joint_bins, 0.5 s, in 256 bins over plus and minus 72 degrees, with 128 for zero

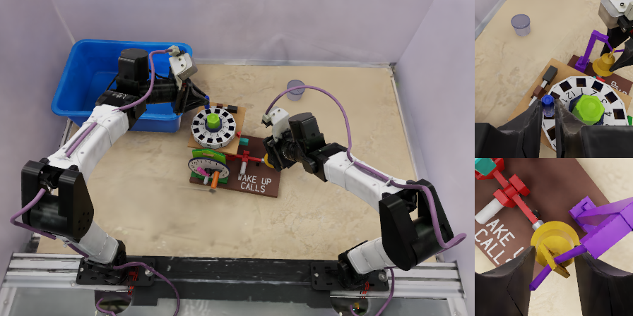R joints 28 84 48 -8 -9 -10, 321 -115 95, 54 46 -71, 65 -76 0, 40. L joints -13 91 74 -9 52 22, 394 85 257, 35 -89 -29, -93 -37 0, 13. Camera -158 -1 963, 47 0 -88, 2 -100 2

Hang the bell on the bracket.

128 128 128 128 127 127 183 128 128 128 128 128 128 0
